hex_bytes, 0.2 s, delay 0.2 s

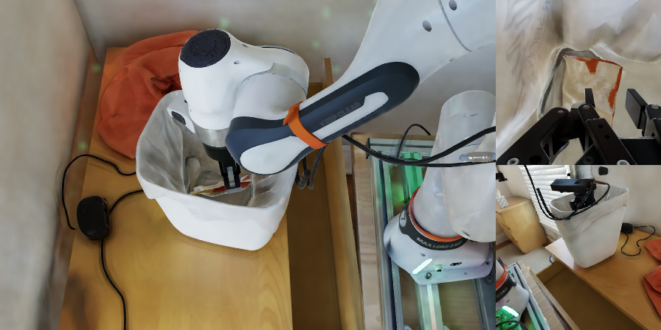R -28 833 463, 8 100 -2, 16 -3 -99, 38. Camera 1022, 0 86 51, 100 0 0

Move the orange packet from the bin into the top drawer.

7FF7FB80780080080093E
